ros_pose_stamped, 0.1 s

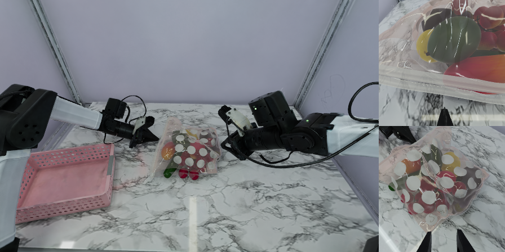R 311 -119 165, 53 50 -68, 69 -72 0, 26. L 444 130 49, 10 -89 -45, -98 -3 -17, 0. Camera -89 2 574, 76 -1 -65, 0 -100 2
right_pose: {position: {x: 0.3107, y: -0.1191, z: 0.1651}, orientation: {x: -0.851, y: -0.343, z: -0.370, w: 0.148}}
right_gripper: {position: 0.0263}
left_pose: {position: {x: 0.4443, y: 0.1295, z: 0.0491}, orientation: {x: 0.577, y: -0.625, z: 0.425, w: 0.310}}
left_gripper: {position: 0.0000}

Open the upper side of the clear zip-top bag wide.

right_pose: {position: {x: 0.3114, y: -0.1191, z: 0.1643}, orientation: {x: -0.851, y: -0.342, z: -0.370, w: 0.146}}
right_gripper: {position: 0.0260}
left_pose: {position: {x: 0.4456, y: 0.1150, z: 0.0521}, orientation: {x: 0.569, y: -0.639, z: 0.403, w: 0.324}}
